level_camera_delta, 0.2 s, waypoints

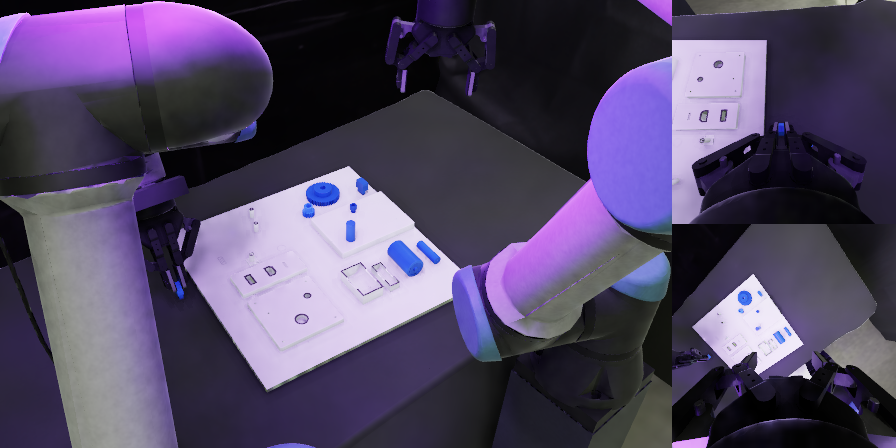R 140 514 893, -2 100 1, 100 2 -7, 85. L -251 787 788, 26 88 -41, -85 0 -53, 9. Camera 835, 0 65 76, 100 0 0

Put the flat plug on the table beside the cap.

L479509453500500500491
